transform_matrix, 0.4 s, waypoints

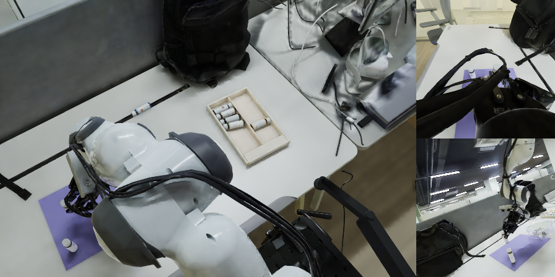R 571 211 116, 13 79 -59, 99 -15 1, 22. Camera 37 102 1117, 41 -30 -86, -59 -81 0
matrix: 0.084 0.989 0.125 0.571 0.588 -0.151 0.794 0.211 0.804 0.007 -0.594 0.116; gripper: 0.022

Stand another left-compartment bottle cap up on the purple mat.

matrix: 0.097 0.986 0.134 0.576 0.547 -0.165 0.821 0.256 0.831 -0.007 -0.556 0.083; gripper: 0.000
